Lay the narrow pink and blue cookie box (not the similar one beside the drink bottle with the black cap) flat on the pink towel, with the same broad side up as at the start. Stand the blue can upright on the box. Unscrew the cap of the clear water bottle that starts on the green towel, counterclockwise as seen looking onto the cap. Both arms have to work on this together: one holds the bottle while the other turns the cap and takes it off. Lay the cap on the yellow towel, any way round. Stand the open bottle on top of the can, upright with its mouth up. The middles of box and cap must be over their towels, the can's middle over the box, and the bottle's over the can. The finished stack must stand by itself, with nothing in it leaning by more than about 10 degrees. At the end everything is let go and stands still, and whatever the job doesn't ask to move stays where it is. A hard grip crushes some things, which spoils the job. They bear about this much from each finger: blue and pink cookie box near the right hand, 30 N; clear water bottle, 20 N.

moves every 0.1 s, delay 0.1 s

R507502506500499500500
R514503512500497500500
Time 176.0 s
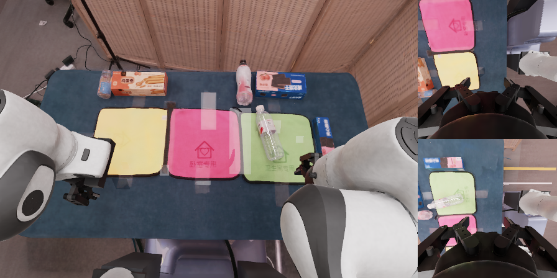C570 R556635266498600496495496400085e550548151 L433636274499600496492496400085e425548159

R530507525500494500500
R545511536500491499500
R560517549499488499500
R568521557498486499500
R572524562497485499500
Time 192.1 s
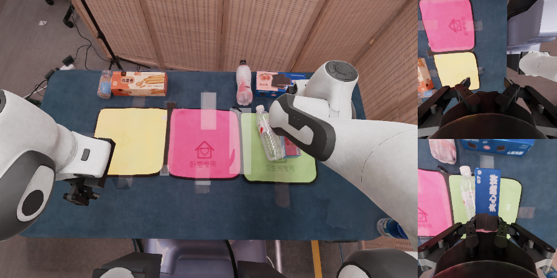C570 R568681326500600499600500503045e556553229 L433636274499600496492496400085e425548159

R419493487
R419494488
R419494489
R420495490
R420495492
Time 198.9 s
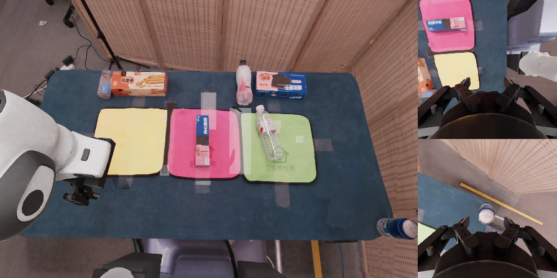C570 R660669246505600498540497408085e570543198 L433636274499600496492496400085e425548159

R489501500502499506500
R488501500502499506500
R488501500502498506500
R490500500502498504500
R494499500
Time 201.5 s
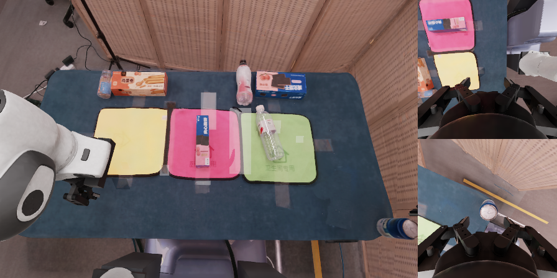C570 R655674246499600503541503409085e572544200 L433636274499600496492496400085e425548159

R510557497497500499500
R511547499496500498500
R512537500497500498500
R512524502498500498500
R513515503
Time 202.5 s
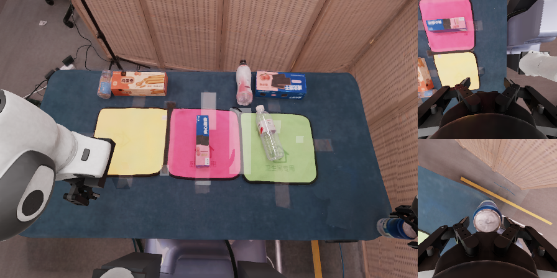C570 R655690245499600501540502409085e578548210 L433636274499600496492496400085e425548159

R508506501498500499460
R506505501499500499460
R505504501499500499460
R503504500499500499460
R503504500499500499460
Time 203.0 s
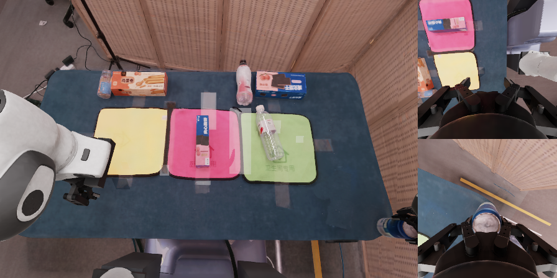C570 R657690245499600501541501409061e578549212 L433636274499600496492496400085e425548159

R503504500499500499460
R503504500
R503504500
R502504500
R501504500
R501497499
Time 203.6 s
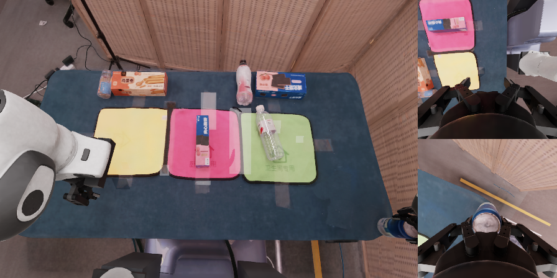C570 R657690245500600501541501409061e578549211 L433636274499600496492496400085e425548159

R501490499
R499474500
R498458501
R491445504
R482434507
R474437508502501502490
R469443507503501502490
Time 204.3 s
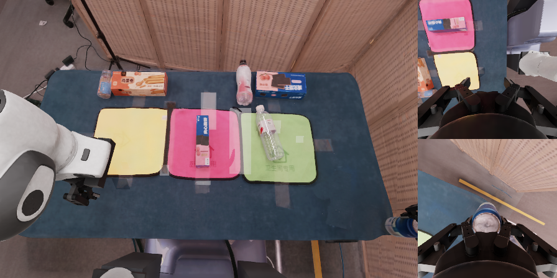C570 R658679248501600498542498409061e575546206 L433636274499600496492496400085e425548159

R471457504
R473469500
R477480496
R481486494
R484488494
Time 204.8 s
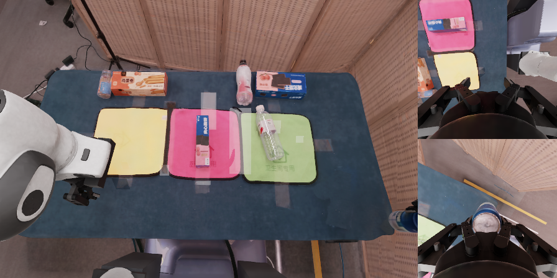C570 R653671250500600500542500409061e569543198 L433636274499600496492496400085e425548159

R486487494
R487486495
R489486497
R492486499
R496488500
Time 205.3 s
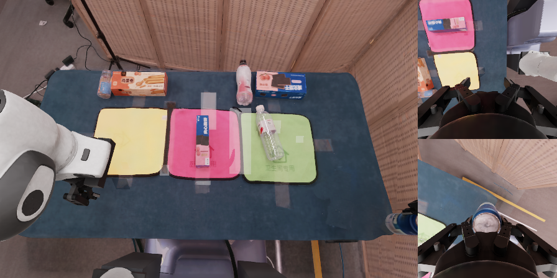C570 R650670249499600499541499409061e568542195 L433636274499600496492496400085e425548159

R500491500
R502496500
R503500500
R502503501
R502504501
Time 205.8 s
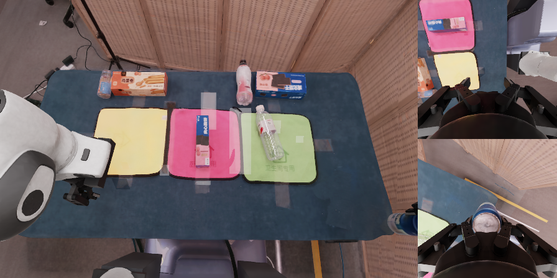C570 R649667248500600501541501409061e566542191 L433636274499600496492496400085e425548159

R502503501
R503503501
R504503500
R504503500
R504503500
R504502501
R504501501
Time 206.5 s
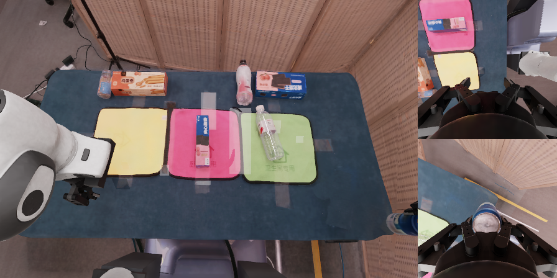C570 R649667248499600500541501409061e566542192 L433636274499600496492496400085e425548159

R504500502
R504499502
R503499502
R502499501
hold
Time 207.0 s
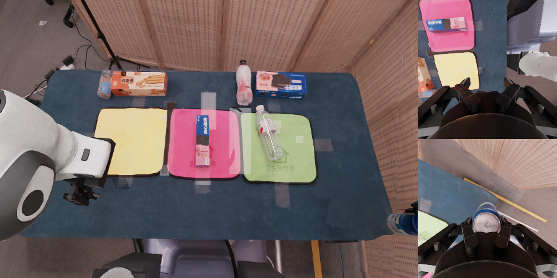C570 R650667249500600500541500409061e567542193 L433636274499600496492496400085e425548159

hold
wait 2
R489500505500502500490
R479500510500504500490
R461500519500508500490
R444500525500510500490
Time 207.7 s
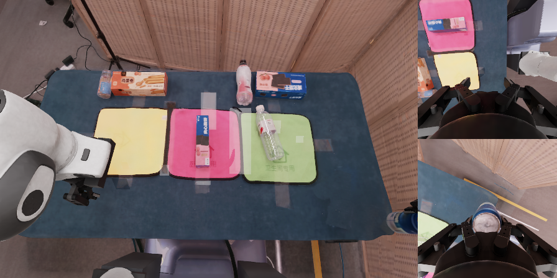C570 R649668250500600499538499408061e566542193 L433636274499600496492496400085e425548159

R427498531501512500490
R416494533502513500490
R410491533503514499490
R410490532503514499490
R411490530503515499490
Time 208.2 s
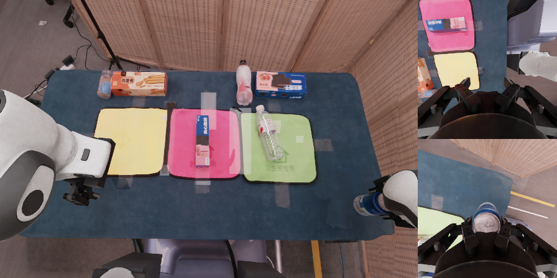C570 R624669265499600497522497403061e562541191 L433636274499600496492496400085e425548159

R414492529503515499490
R415493529503516499490
R416494530503516500490
R415494531503516501490
R416494531503516501490
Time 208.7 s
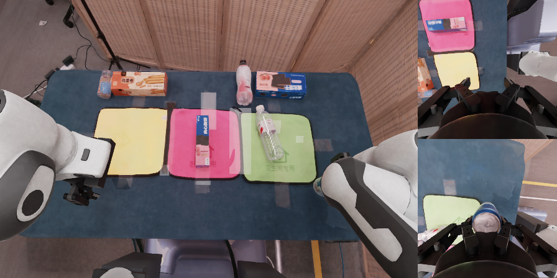C570 R589668280501600498501498400061e555540189 L433636274499600496492496400085e425548159

R418494532503517501490
R419495533502517501490
R421496536501517502490
R422498539501517502490
R422500541500517502490
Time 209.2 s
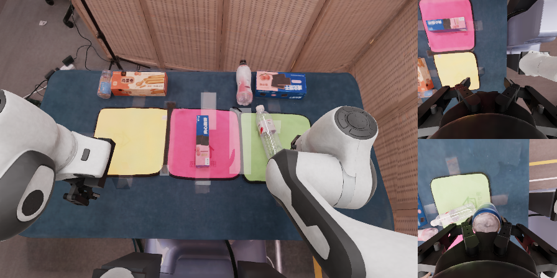C570 R560666291502600501483501401061e551541192 L433636274499600496492496400085e425548159

R421502542499517502490
R420503542498517502490
R421503541498517502490
R422502541497517502490
R424501541497516501490
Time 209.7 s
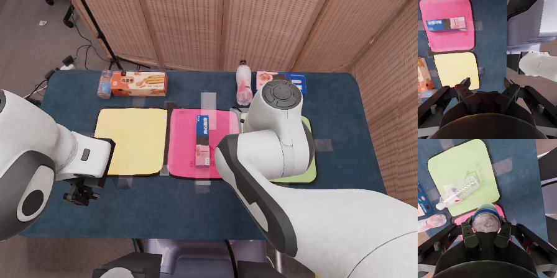C570 R529666306500600502463502407061e548543205 L433636274499600496492496400085e425548159

R426500541497516500490
R426499541498516499490
R435508537498514499490
R443517533498512499490
R464526523497508499490
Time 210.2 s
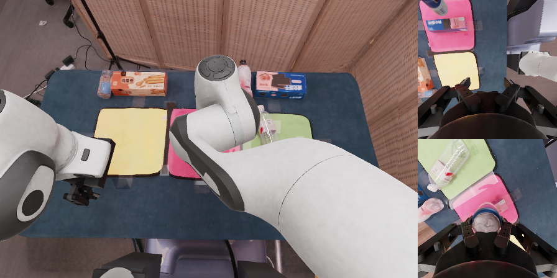C570 R498668321499600502444501417061e543550223 L433636274499600496492496400085e425548159

R481532515497505498490
R495527509498503498490
R501520506
R502511505
R501506504
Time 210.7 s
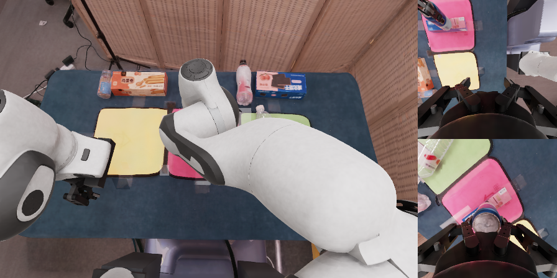C570 R493679324499600498441498420061e540556233 L433636274499600496492496400085e425548159

R501502504
R501501504
R501501503
R501501503
R501501503
R501501503
R501501503
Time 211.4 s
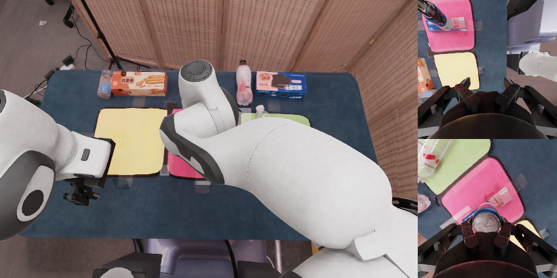C570 R493680324499600499440499420061e540557234 L433636274499600496492496400085e425548159

R501501502
hold
hold
hold
hold
R501500500500500500524
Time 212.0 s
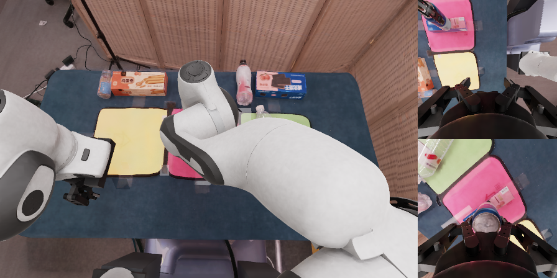C570 R493680325500600500440500420061e539557234 L433636274499600496492496400085e425548159

R500500500500500500524
R500499500500500500524
R500499499500500500520
R499490498499500500506
R499481498
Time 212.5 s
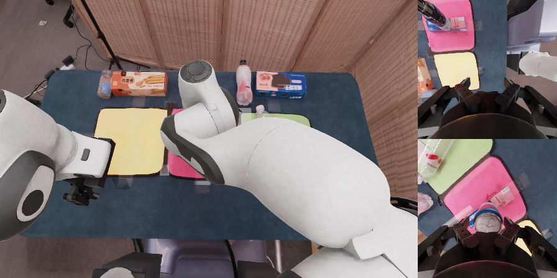C570 R493680325500600501440501420085e539556234 L433636274499600496492496400085e425548159

R500460497
R501441494
R524439492498507500500
R545443489498514501500
R568464488497521502500
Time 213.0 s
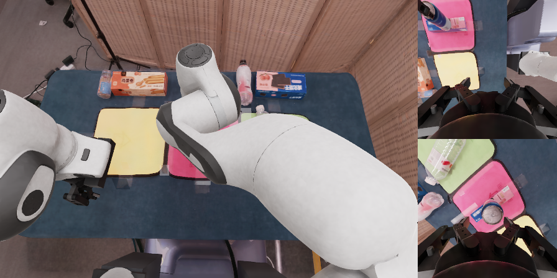C570 R495667329501600502438503422085e541554230 L433636274499600496492496400085e425548159

R583483486497526502500
R589498483497528502500
R586504482497529502500
R581509483498528503500
R576511485499527504500
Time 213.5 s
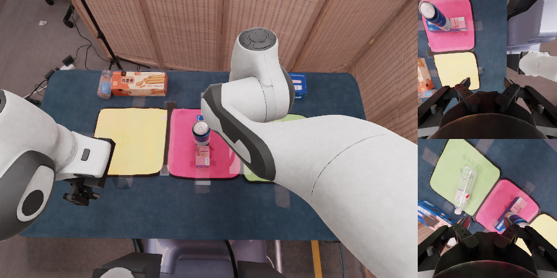C570 R532662330503600501414503449085e548549224 L433636274499600496492496400085e425548159

R567518486500524504500
R559525487500521504500
R544528488500516503500
R532531490499513504500
R518526493499509504500
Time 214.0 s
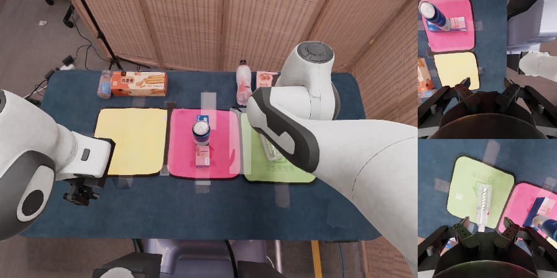C570 R556669329503600501404503471085e553550224 L433636274499600496492496400085e425548159

R510521495499507504500
R502512495500505503500
R498506496500503503500
R495501495500502503500
R495500495500502503500
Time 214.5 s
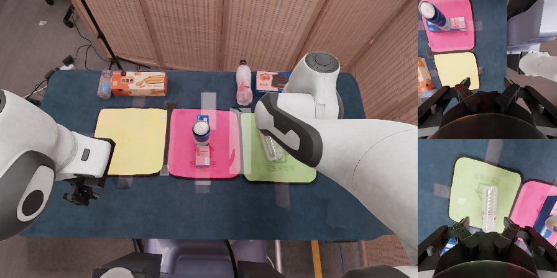C570 R561676329503600500403503476085e555551228 L433636274499600496492496400085e425548159

R495500495500502503500
R495500495500501503500
R495500495500501503500
R496500495
R497499496
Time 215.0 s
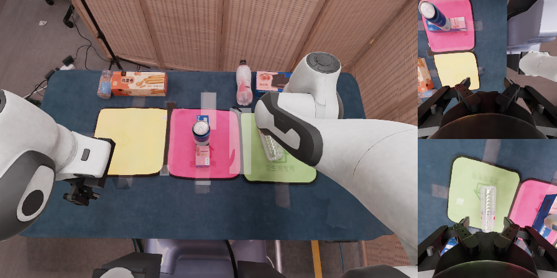C570 R561676328501600500402501479085e555551228 L433636274499600496492496400085e425548159

R498498496
R500497497
R501496498
R501496498
R501497499
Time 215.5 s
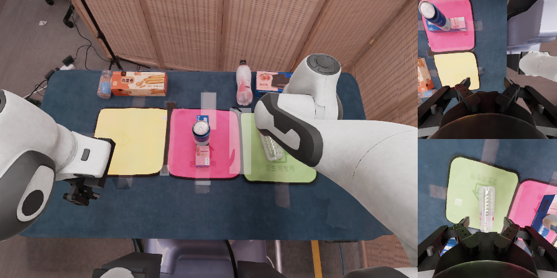C570 R560676328500600500402500478085e555551227 L433636274499600496492496400085e425548159

hold
hold
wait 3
R500510500
R499518500
R499536500
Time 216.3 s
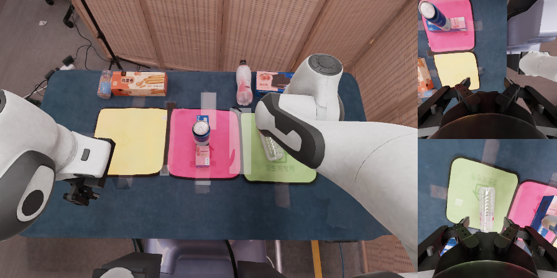C570 R560676327500600500403500478085e555552228 L433636274499600496492496400085e425548159

R499551502
R499562504
R500567506
R500559507
R500550508
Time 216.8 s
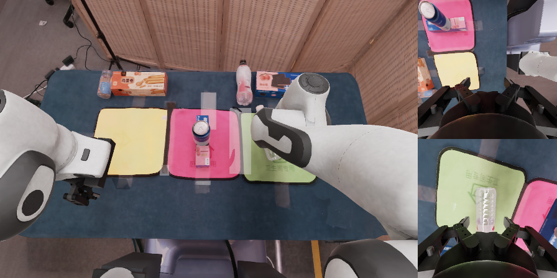C570 R560692325499600500403500478085e555555233 L433636274499600496492496400085e425548159

R501536509
R501527511
R502517512
R502512512
R502509512
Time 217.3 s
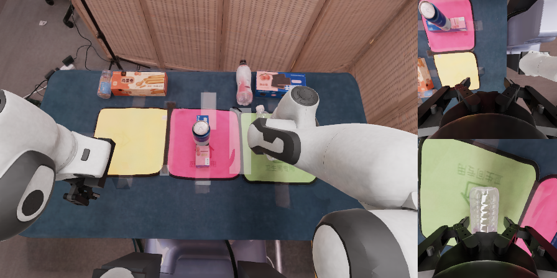C570 R559703324499600500403499478085e556560240 L433636274499600496492496400085e425548159

R502508512
R502508511
R502507511
R502507509500500499465
R501506507500500499465
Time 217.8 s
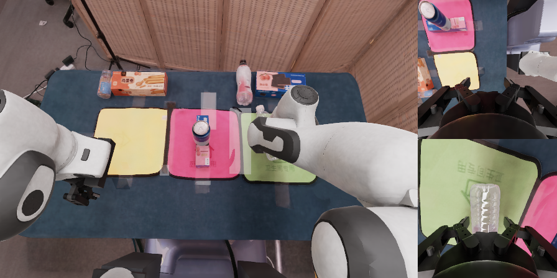C570 R560703326499600500402499478084e556561241 L433636274499600496492496400085e425548159

R500504504500500499466
R500502502500500499480
hold
hold
hold
